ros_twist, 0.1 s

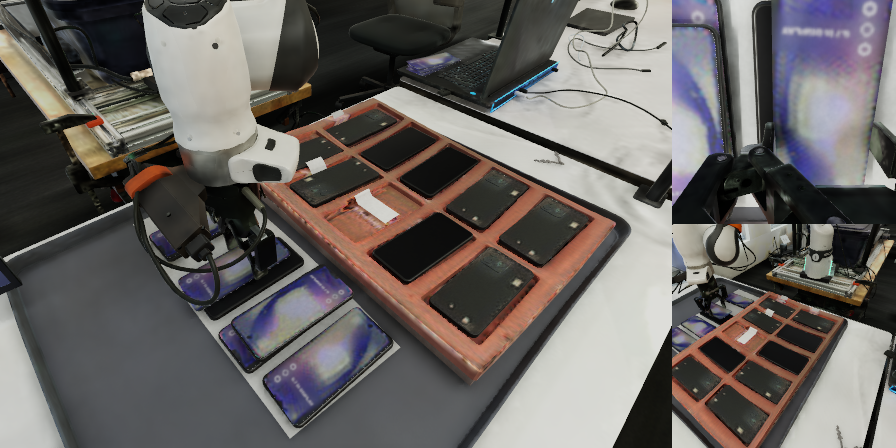R 514 -286 32, 0 1 -100, -99 10 0, 69. Camera 858 -480 466, -47 54 -69, 74 67 2

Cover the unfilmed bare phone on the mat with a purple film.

twist: {linear: {x: 0.022, y: 0.019, z: -0.012}, angular: {x: 0.00, y: 0.00, z: 0.00}}
gripper: {position: 0.058}
